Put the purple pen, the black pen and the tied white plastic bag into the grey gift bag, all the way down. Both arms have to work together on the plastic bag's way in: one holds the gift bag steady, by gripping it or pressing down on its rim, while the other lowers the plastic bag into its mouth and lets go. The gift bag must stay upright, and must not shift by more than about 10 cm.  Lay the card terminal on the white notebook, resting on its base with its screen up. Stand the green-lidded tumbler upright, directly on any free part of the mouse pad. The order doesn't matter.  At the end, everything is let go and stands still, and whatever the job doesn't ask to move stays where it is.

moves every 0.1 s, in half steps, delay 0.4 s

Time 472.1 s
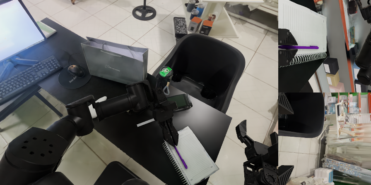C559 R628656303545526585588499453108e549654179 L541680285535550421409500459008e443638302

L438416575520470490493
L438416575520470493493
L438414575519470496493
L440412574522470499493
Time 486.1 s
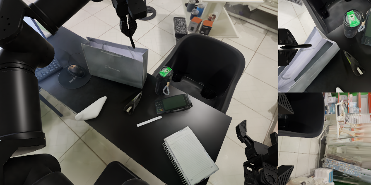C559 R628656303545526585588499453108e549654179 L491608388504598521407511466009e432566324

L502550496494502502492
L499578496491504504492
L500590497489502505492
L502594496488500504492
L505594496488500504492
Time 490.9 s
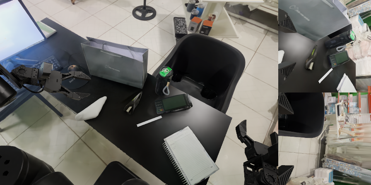C559 R628656303545526585588499453108e549654179 L441653341578556527514526404067e369583255

L457548445489460481500
L471536467493472488500
L479532478496482491500
L490516493499490496500
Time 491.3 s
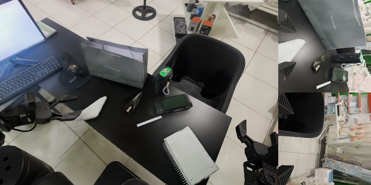C559 R628656303545526585588499453108e549654179 L429664327574548548550510414067e369584237

L493508498
hold
hold
hold
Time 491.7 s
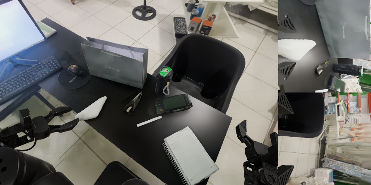C559 R628656303545526585588499453108e549654179 L424671321568544558565501424067e372588227

L509518509500502500500
L517536517
L515542517
L510540510500502500500
L505534506
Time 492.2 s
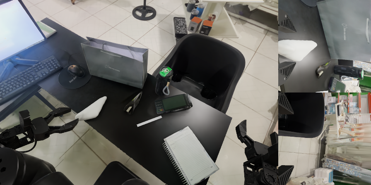C559 R628656303545526585588499453108e549654179 L424672321568544559566501424067e372589227

L502528503
L501516502500500500460
L498506501500500500460
L498502501500500500460
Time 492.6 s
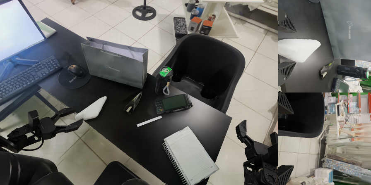C559 R628656303545526585588499453108e549654179 L427680323568544558565501424067e372596230

L498502501500500500460
L500500500500502500465
L499500498498502501465
L498500501498500501465
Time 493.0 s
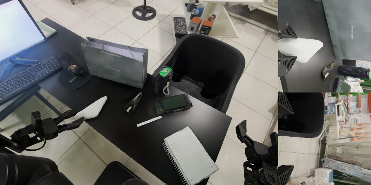C559 R628656303545526585588499453108e549654179 L427683324568544558565500424038e373599231

L498500501
hold
hold
hold
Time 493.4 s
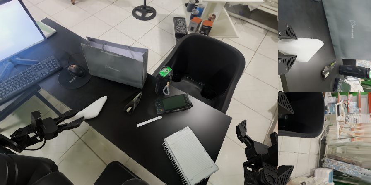C559 R628656303545526585588499453108e549654179 L427683324569544558564500423036e372598231

R473492514500492503500 L500472500502502503490
R447486526500482503500 L500444500502504506490
R415468550498468504500e555490490 L505404506509514523490
R397464563494458505500e578484502 L509380509514524537490
R393454573491452501460 L517364517519532543490
R390454580490452500460 L518366521520534547490
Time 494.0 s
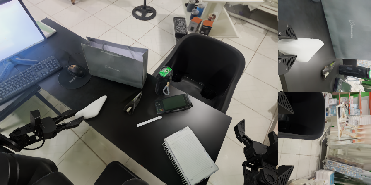C559 R623655306540527588591501459108e552653179 L427678324568546557563502423036e372591231

R392450583492452499460 L527370527520536547490
R392452583492452499460e580454580 L530376530520538547490
R395454584490454497460e574446587 L535380538521538546490
R397456583489454495460 L537382545521540546490
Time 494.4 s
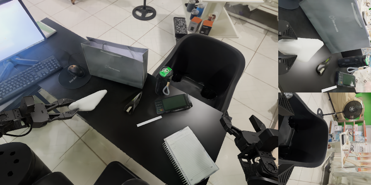C559 R604650318513533593599503486096e563650182 L428656327564557551547524415036e372571231

R393456581493458498460 L545386549521544546490e525430548
R390458580496460498465 L548388556521546546490e523438562
R381460577499462498477 L552396564521548546490
R384462575500468497492 L555400569523548545490
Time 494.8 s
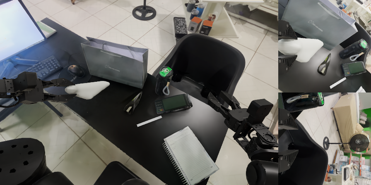C559 R581642334480540590598504520042e576642198 L434632334555571544512545412036e377551235

R379466568503472500500 L559408571523550542490
R374468565507474502500e479454573 L563414573522552541490
R370474560510480503500e471466558 L567426575521554539490
R374478555510486503500 L570434575520554537490
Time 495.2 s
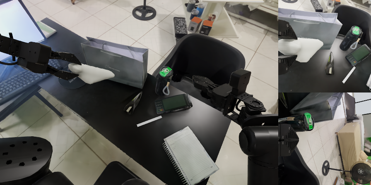C559 R558634349457543580589504546000e580631217 L443611344543582538467553422036e381540248

R370482545513490508500 L567444572519552536490
R375484542517494510500 L566454571518550534490e570504617
R391498530514498509500e480488520 L569464568516550533490e586498608
R408506523510500507500 L571470567517552530490
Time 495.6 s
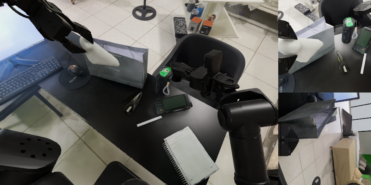C559 R533628362444537574580502560000e575624231 L456595358531588536426546451036e388537271

R439510518508500504500 L567480565515550531490
R458512513506500501500 L563488563515548531490
R480508507 L553496553512540526490
R494504502 L543502543510532520490
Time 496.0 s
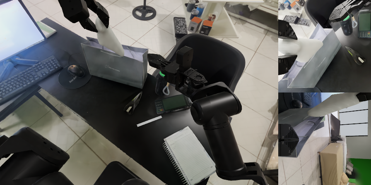C559 R509624370440524576579501562000e567623237 L469586372523590537405528489036e403536294

Re516482505 L531508532508522514490
Re519478506 L523510521504516509490
R504506502 L510506510504508505490
R503504500 L505500504
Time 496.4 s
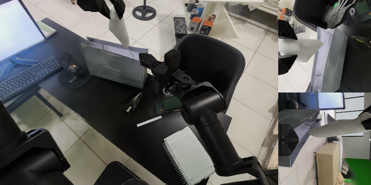C559 R502625373440521577579500562000e567619239 L481584384516590540403506525036e428534306

hold
hold
hold
hold
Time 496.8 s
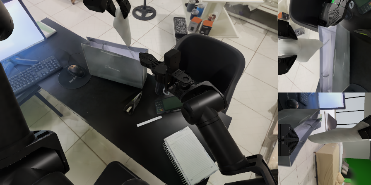C559 R502626373440521577579499562000e569618240 L484586387515590541405501532036e435536310

hold
hold
hold
hold
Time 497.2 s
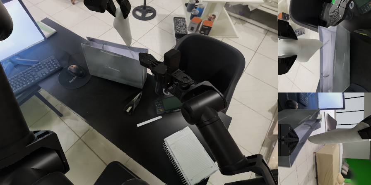C559 R501625373439521577579500562000e569617240 L484586387515590541405501532035e435536310

R501508502
R501518504
R500524503
R494522499
R494512499e507492502
R497506500e507490502
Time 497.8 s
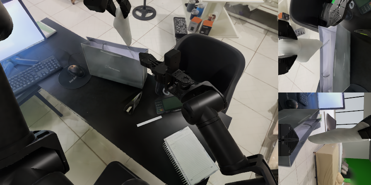C559 R502626373440521577579499562000e569617240 L484585387515590541405501532035e435536310

R503508500
R503506500
R503506500
R503506500
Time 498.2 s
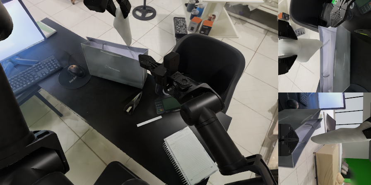C559 R501628373439520577579500562000e569617240 L484585387515590541405501532035e435536310

R503506500
R503506500
R502506499
R502504499
R500504500
R500504500
R500504500 L500528503495504496490
L500554507490506493490
L496578508488504497490
L496584505489502498490
L498588501489504498490
L497588500488504501490
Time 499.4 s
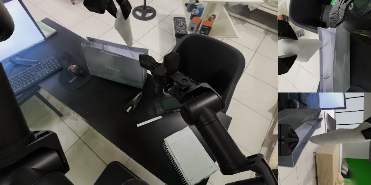C559 R502628373439520577579500562000e569617240 L484590387518591538406504535035e434538311

L499588498488504501490
L497590500489502498490
L497590500487502499490
L499590498487504499490
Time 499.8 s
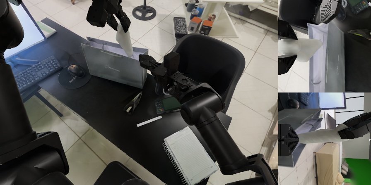C559 R502628373440520577579500562000e569617240 L483607388520593531407507537035e433545316

L497588500487504499490
L494588499487502499490
L493584500488502501490
L497580500490502500490
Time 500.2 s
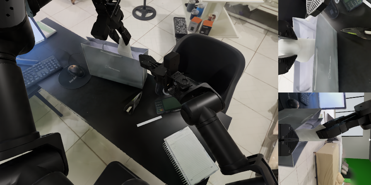C559 R502628373440520577579500562000e569617240 L483622388521595524408510538035e434552319

L497562500492500499490
L497548500493500500490
L498524501496500501528
L498508501498500501528
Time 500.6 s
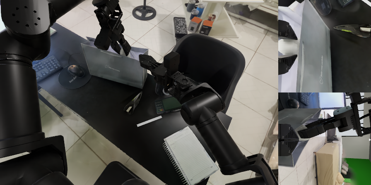C559 R502628373440520577579500562000e569617240 L483639388522596515409514540035e439559322

L497500502501498502525
L498502501500500500511
hold
hold
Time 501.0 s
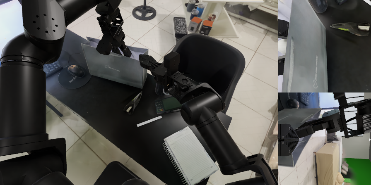C559 R502628373440520577579500562000e569617240 L483647388522597511410516540044e443564324

hold
hold
hold
hold
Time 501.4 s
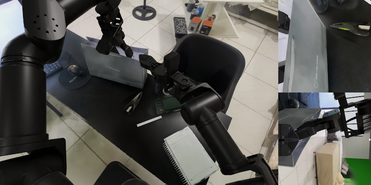C559 R502628373440520577579500562000e569617240 L483647388522597511410516540061e443564324

hold
hold
hold
hold
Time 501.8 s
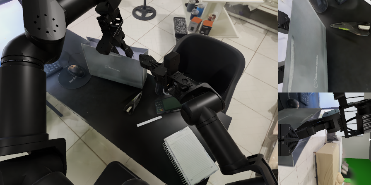C559 R502628373440520577579500562000e569617240 L483647388522597511410516540061e443564324

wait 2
R508484494498502501500 L500470500506498501500
R520464490 L500440500508496501500
R566474472501510502500 L504406499512496499500
R604486456505518504500 L504390499514496499500
R622512443502522503500 L519418471498494494500
R620516440501524504500 L533452444479494491500
R617512437501524504500 L532482442472488493500
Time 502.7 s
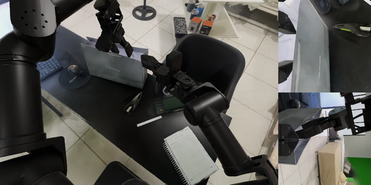C559 R506627371441522578580501560000e573617237 L483639388521597516409513539061e440560323

R618514438500526503500 L530492453475482493500
R620512437501528502500 L529504454473476490500
R617510437501528502500 L541504451471472487500
R618510434498528501540 L547510449465462483540
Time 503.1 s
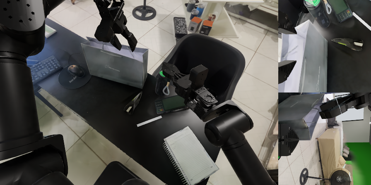C559 R531630361455521587589502546000e586622221 L489624380526596510408521534061e438553320

R618508434498530501540 L554512446462452478540e442490488
R618506434500532500540e514506418 L552516452462448478537e431490483
R615508434498532501540e509504421 L557512453465448476520
R617506432498532501540 L555514463468444476508
